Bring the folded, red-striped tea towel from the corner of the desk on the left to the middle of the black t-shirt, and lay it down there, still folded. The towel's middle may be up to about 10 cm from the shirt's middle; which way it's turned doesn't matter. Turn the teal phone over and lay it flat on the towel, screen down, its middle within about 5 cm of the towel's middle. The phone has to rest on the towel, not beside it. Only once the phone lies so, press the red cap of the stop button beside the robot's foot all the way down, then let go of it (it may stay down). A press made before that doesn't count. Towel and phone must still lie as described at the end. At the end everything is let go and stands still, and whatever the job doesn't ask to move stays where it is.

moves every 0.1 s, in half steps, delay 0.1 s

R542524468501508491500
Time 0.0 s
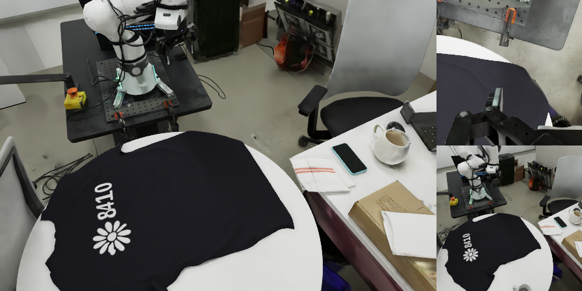C548 R469647484499599513582493558088e395553565

R582550439502516482500
R617572413506524475493
R634588399509528473493
R641592390512528474492
R648592385514528474500
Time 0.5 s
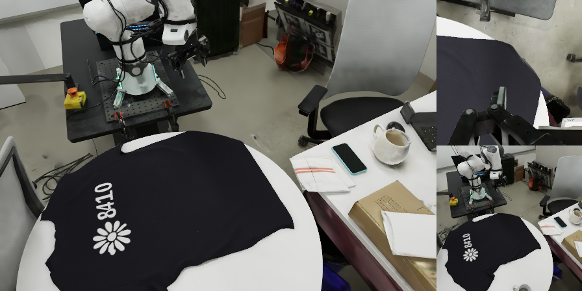C548 R483656474514598511585483549080e404547552

R652592384513528472494
R653592381511526473500
R650594380509526471494
R650594380509524471500
R650594380506524470494
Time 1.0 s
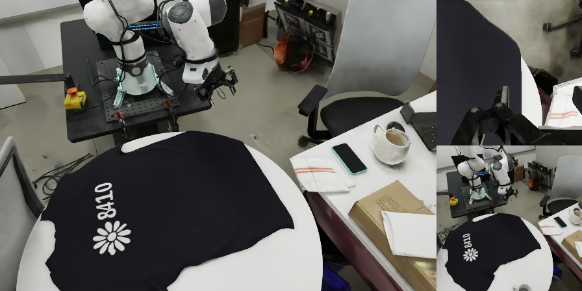C548 R508671455534593512588464531072e425544522

R651594377506524470500
R651594377504526471493
R654596379504526471500
R653596381504524471494
R649598383504524469500
